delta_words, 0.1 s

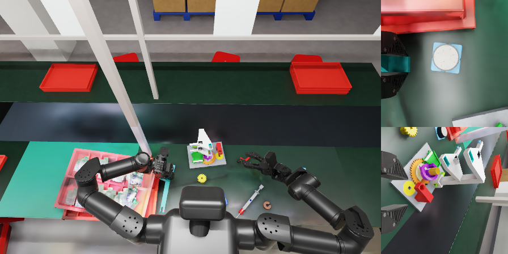R 291 1136 501, -63 53 57, 67 0 75, 43. L -162 1252 428, 2 100 1, 99 -2 -13, 26. Camera 1319, -2 85 53, 100 2 0

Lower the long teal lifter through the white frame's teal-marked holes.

R right 0 tipaway 0 open 1 L right 7 up 34 away 4 tipaway 5 cw 4 tipright 5 close 26
